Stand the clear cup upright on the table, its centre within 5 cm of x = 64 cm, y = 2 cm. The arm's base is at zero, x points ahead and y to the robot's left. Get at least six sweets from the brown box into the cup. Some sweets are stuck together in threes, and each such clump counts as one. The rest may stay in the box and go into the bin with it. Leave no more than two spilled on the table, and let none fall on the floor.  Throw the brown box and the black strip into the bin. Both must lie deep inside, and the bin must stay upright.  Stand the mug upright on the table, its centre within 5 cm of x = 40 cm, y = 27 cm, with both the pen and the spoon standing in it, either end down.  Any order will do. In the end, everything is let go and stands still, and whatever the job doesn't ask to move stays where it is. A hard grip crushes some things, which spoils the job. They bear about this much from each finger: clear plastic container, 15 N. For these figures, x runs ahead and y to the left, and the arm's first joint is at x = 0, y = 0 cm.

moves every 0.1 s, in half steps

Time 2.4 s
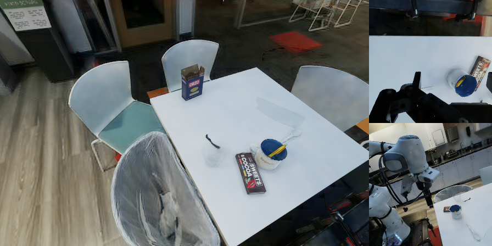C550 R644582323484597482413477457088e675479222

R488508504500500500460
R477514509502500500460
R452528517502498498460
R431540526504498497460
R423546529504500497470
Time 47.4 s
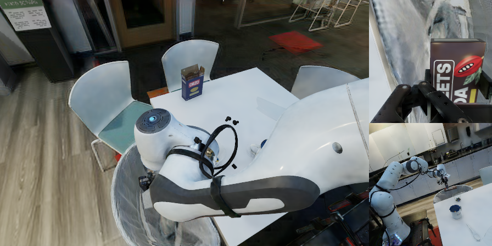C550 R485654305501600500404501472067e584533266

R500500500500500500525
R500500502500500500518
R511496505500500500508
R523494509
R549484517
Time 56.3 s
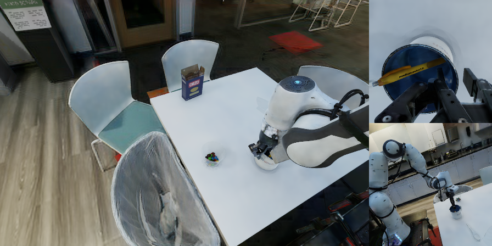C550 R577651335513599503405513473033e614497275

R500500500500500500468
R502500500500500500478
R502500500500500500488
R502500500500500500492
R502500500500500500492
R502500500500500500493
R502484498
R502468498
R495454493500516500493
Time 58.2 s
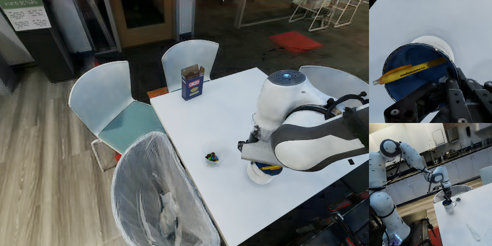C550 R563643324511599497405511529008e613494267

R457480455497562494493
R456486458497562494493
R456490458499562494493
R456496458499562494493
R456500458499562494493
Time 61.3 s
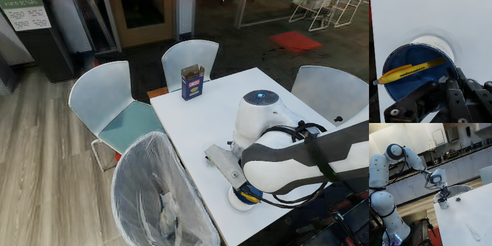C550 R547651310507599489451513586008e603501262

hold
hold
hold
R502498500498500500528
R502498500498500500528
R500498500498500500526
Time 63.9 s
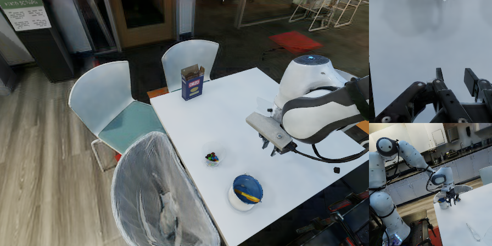C550 R581641336507599492451511586035e617492269

R553500533505498509500
R556500537505498509500
R556502539507498509500
R565506545507500509500
R549504535505500509500
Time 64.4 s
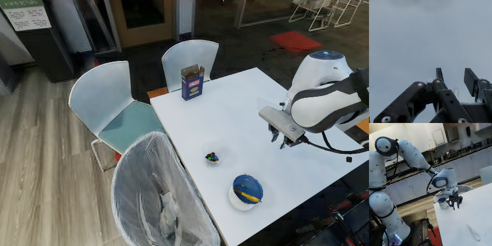C550 R593642344506600494450509586035e620492273

R554508539505500509500
R557512545507498507500
R566516551509498507500
R550514539507498507500
R554518541507500507500
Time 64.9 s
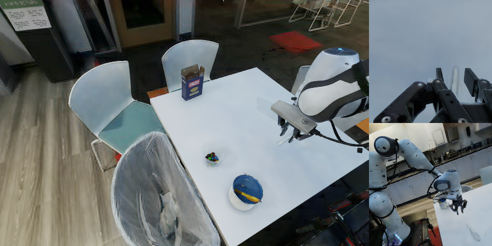C550 R604644351504600495450507586035e623493278

R553520545507500507500
R555524549507498507500
R545522544507498505500
R534526540507498505500
R521530535507500505500
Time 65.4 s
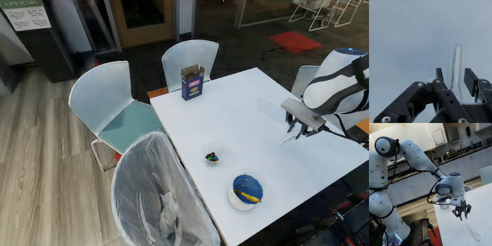C550 R614646357503600496450505586035e625495283

R514532530507500505500
R514532528507498505500
R512528527507498505500
R510524525507498505500
R507520523507500505500
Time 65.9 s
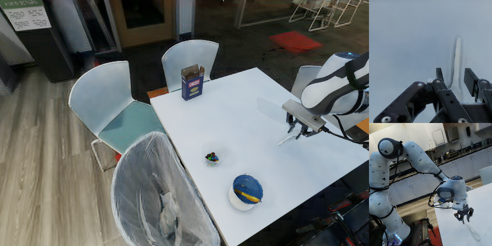C550 R618651360502600496450504586035e625498287

R507518521506500503500
R507518521506500503500
R505516520506500503500
R502512518507500505500
R500510514507500505500
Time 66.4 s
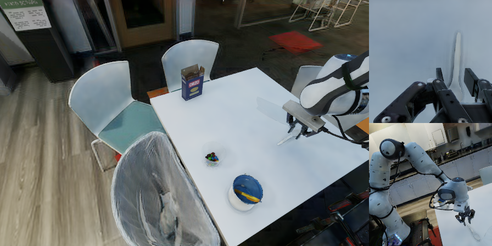C550 R620653362502600497450504586035e625499289

R498506512507500505500
R495504511506500503500
R495504511506498503500
R495504511506498503500
R497504508
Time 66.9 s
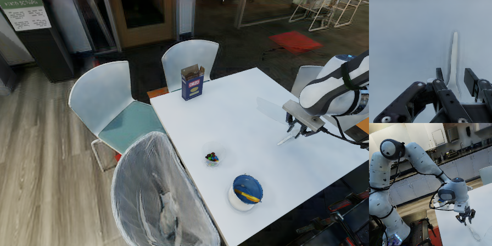C550 R619653363501600499449502586035e625500290

R501504504
hold
hold
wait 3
R496504501
R490510503
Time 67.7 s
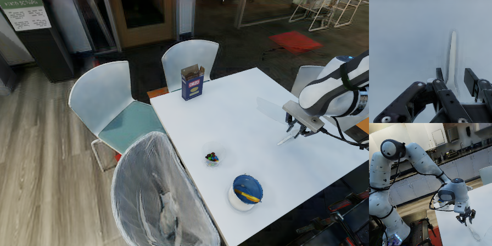C550 R619654364500600500449500586035e625500291

R489526506
R489538508500498500500
R491542509
R495542511
R497536510
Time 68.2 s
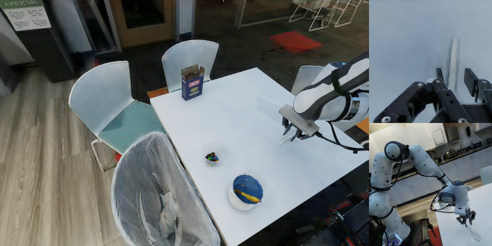C550 R618659363500600500448500586035e623504293

R499530510
R499526510
R499520510
R497518508
R497516508
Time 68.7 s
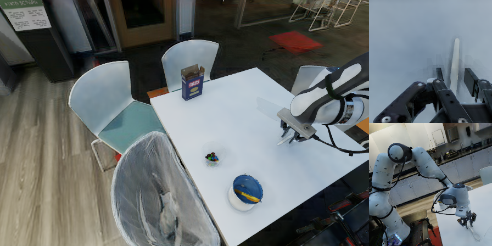C550 R618663364500600500448501586035e623506296

R497512506
R497512506
R497508506
R499506508
R499504508
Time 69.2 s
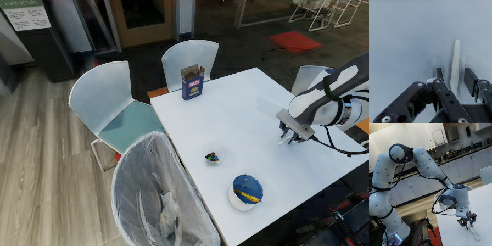C550 R618664364500600500448500586035e622507296

R499502506
R499502506
R499502506
R499502504
R499502504
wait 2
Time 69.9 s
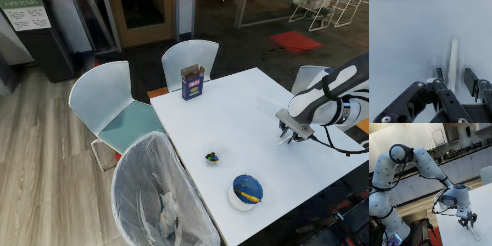C550 R618665365500600500448500586035e622508297

hold
hold
hold
R500500498500500500465
R500500498500500500465
R500500498500500500467
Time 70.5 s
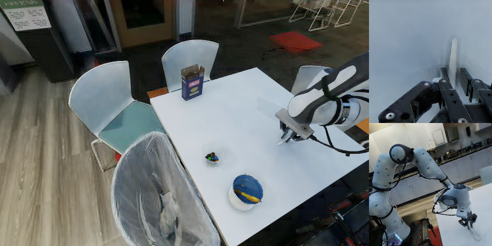C550 R617665365500600500448500586017e622508297

R500500498500500500478
R500498498500500500488
R500498498500500500493
R502498498500500500493
R502498498500500500493
R500482498
R500466498498500502493
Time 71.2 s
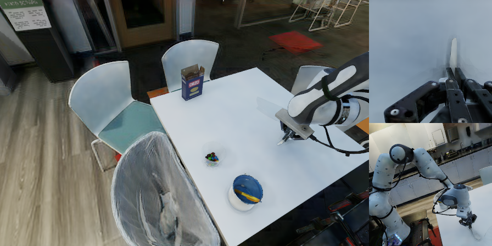C550 R617665365500600500448500586008e623507296

R481430482491500511493
R465396465485502522493
R441374438478502533493
R424364416475502540493
R411370397474502544493
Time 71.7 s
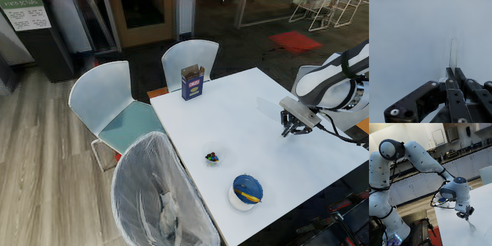C550 R607650360485598491449500586008e629498291

R405380386472502546493
R404390380470504549493
R408398380470504549493
R422412392474504542493
R436424404477502538493
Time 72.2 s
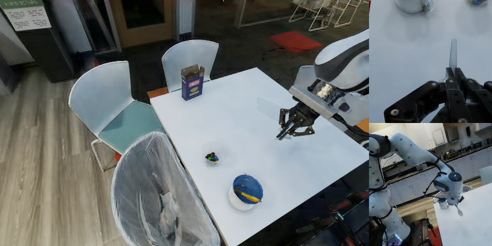C550 R590633344458588477451499587008e638488282

R444434415480502533493
R465452436485502522493
R465454438485502522493
R461452435483502525493
R454448428480504529493
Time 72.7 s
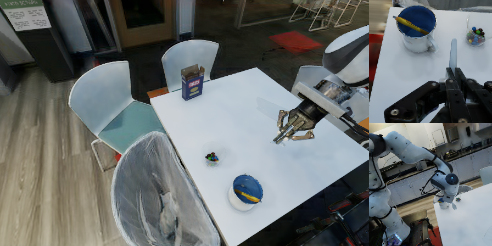C550 R579624333443576470452499588008e641485278

R451444422480504531493
R450442420478504531493
R455444424480504531493
R455446424480504531493
R455448422478504531493
